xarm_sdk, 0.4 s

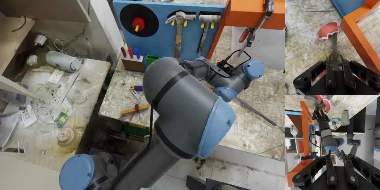R 507 -411 700, -19 97 -16, -98 -20 0, 38. L 582 -218 431, 26 21 -94, 83 -55 11, 32. Camera 97 -13 1296, 35 22 -91, 23 -96 -14
right.set_servo_cartesian([507.1, -411.1, 699.9, 179.9, 81.0, -78.9])
right.set_gripper_position(369)
left.set_servo_cartesian([581.8, -217.5, 431.2, 173.5, -18.3, 58.8])
left.set_gripper_position(310)

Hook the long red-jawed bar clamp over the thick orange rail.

right.set_servo_cartesian([507.1, -411.1, 700.1, 180.0, 81.1, -78.7])
right.set_gripper_position(365)
left.set_servo_cartesian([582.4, -217.9, 431.7, 173.5, -18.3, 58.8])
left.set_gripper_position(0)
